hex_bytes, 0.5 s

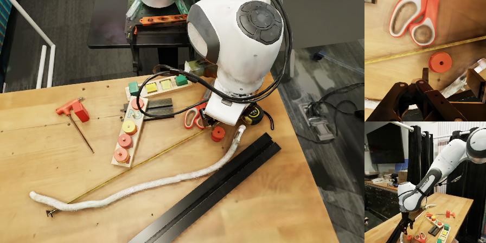R 113 569 278, -1 100 2, 96 0 28, 51. Camera 642, 1 89 45, 100 -1 0

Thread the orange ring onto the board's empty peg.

80280194A7F68008115D7
